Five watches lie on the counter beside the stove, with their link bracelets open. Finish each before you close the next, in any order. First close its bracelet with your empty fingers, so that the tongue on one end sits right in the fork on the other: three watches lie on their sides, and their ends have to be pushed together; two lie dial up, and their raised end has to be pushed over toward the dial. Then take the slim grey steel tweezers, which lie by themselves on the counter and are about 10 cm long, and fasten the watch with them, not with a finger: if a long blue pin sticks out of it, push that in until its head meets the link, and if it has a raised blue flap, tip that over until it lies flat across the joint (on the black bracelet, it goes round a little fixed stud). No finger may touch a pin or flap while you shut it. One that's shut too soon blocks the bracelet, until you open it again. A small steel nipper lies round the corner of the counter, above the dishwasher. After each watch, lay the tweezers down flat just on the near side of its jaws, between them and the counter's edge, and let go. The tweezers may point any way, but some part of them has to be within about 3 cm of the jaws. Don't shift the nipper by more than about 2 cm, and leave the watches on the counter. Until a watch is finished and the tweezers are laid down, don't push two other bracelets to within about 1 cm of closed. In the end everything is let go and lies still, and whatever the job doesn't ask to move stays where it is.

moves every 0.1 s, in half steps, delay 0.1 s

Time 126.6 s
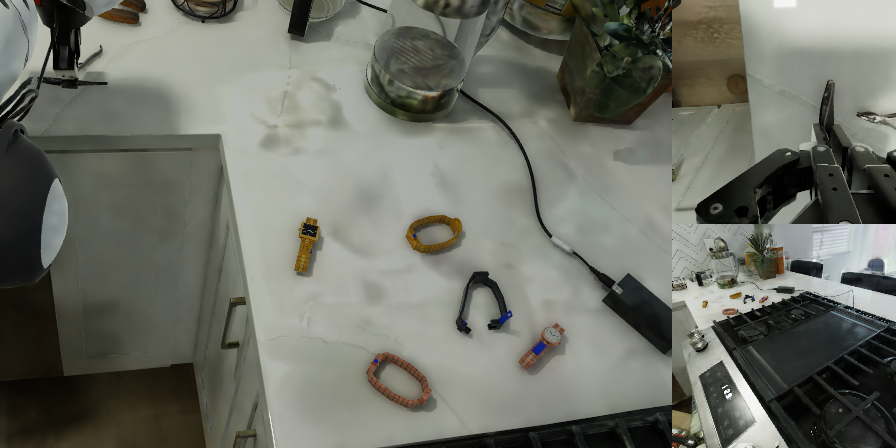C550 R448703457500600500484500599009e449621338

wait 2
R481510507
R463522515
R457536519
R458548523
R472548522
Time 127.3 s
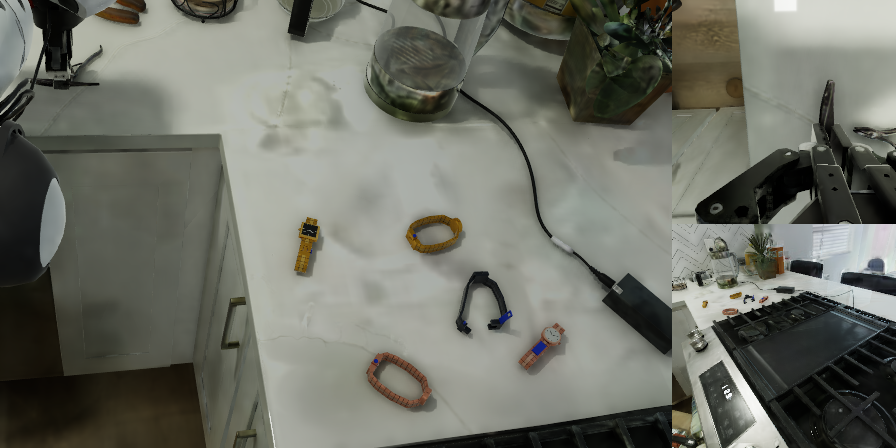C550 R445704457499600499482501598009e448622338

R485542519502506498491
R493532520504508498491
R497524520504508498491
R497514520506508498491
R497510520506506498491
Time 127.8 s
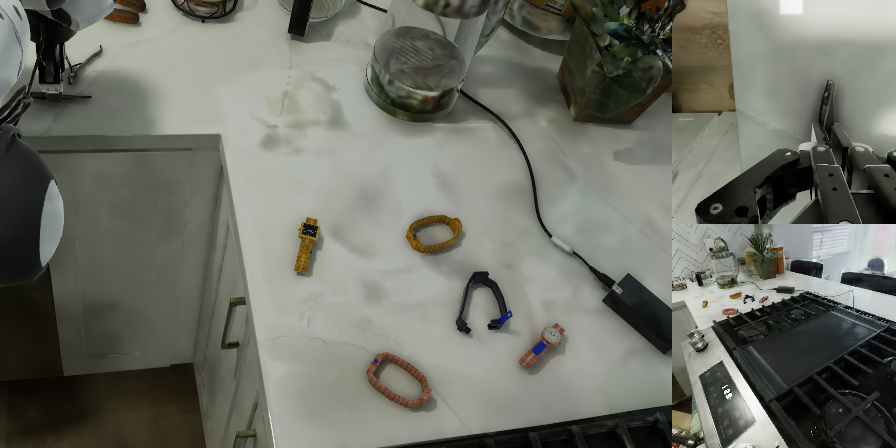C550 R442711457499600497481503598009e447626340

R497506520506506498491
R497506520506506498491
R497506520506506498491
R497506520506506498491
R497506518506506498514
R495506512504504498514
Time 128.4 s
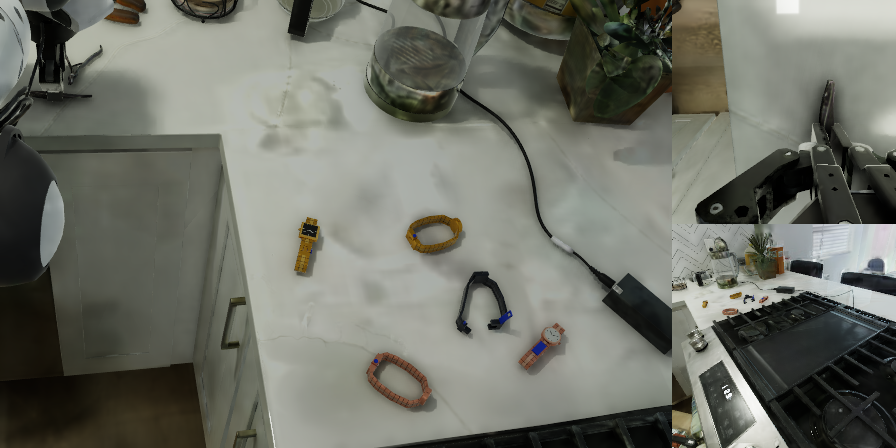C550 R442712459499600498483502598009e447626341

R498504506502502498514
R498500502500502498506
hold
hold
R504500498
